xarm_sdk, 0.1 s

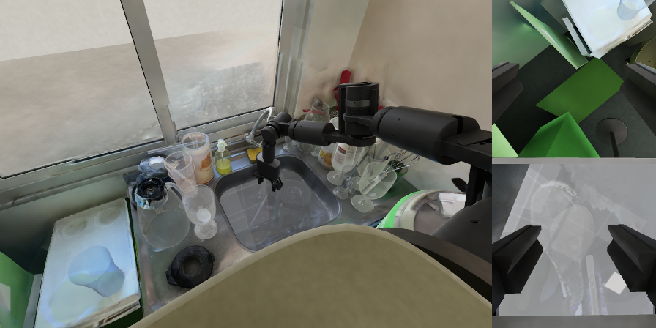R 608 -459 -79, 11 -14 -98, -91 -40 -5, 55. L 458 426 410, 28 -1 -96, -64 -75 -18, 78. Base. Head -32 46. Camera 107 -31 730, 59 -37 -72, -53 -85 1
right.set_servo_cartesian([608.1, -459.1, -79.4, -177.4, -10.2, -66.6])
right.set_gripper_position(606)
left.set_servo_cartesian([458.4, 425.7, 409.5, -169.4, -12.2, -42.7])
left.set_gripper_position(850)
base.move(0.0, 0.0, 0.0)
head.move(-31.6, 45.8)

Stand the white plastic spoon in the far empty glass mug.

right.set_servo_cartesian([608.3, -458.6, -80.1, -177.4, -10.2, -66.1])
right.set_gripper_position(236)
left.set_servo_cartesian([458.3, 425.9, 409.7, -169.4, -12.2, -42.7])
